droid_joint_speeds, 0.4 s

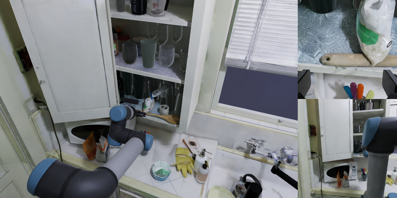R joints -218 -99 119 -164 -88 -2, 532 -231 408, 66 -46 -59, -57 -82 0, 84. Camera -410 -16 1192, 78 -24 -58, -30 -96 1

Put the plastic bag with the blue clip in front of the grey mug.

[-0.10, 0.06, -0.23, 0.25, 0.06, -0.08, 0.01]
